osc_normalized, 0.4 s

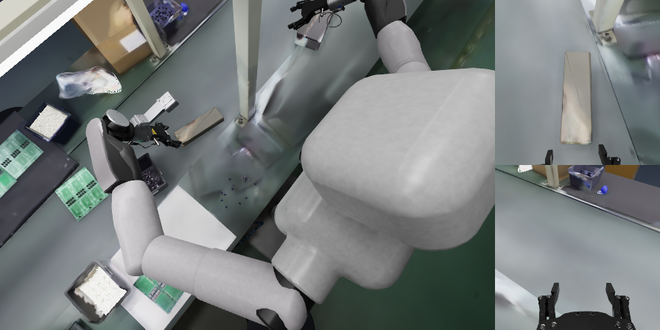R 459 -543 150, 70 38 -61, 49 -87 2, 70. L 532 90 72, -4 -41 -91, -98 21 -5, 70. Camera 118 163 873, 15 -19 -97, -78 -62 0

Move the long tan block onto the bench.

[0.000, 0.000, 0.000, 0.000, 0.000, 0.000, -1.00, 0.030, -0.049, -0.012, 0.024, -0.007, -0.046, -1.00]
